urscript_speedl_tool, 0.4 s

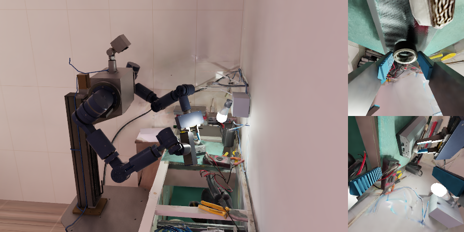R 117 723 1483, 37 39 84, -15 -87 47, 92. L 126 756 1665, 28 87 -41, 87 -5 49, 42. Camera 845, 0 34 94, 100 0 0

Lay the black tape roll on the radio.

speedl(in_tool([0.000, 0.000, 0.000, 0.00, 0.00, 0.00]), a=5) # right
rq_move(0) # right
speedl(in_tool([0.000, 0.003, 0.004, 0.00, 0.00, 0.00]), a=5) # left
rq_move(255) # left
